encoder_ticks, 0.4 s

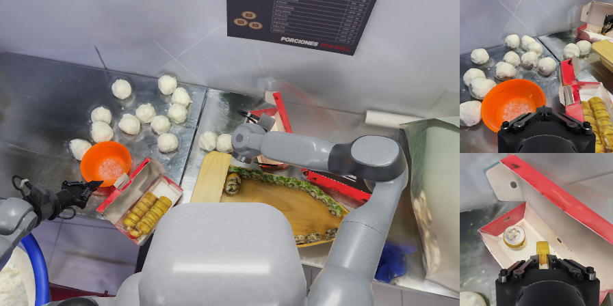R joints 23 61 -86 85 147 15 66, 608 -178 47, 47 -27 -84, -49 -87 1, 15. L joints 144 -12 -86 -112 -59 13 21, 409 345 146, 61 -46 -64, -60 -80 0, 0. Camera -22 -46 1253, 43 1 -90, 0 -100 -1
2312,2742,1066,3015,3715,2221,2794,15,3686,1911,1068,774,1379,2196,2290,0

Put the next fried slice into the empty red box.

2304,2745,1072,3006,3709,2214,2796,27,3686,1911,1068,774,1379,2196,2290,0
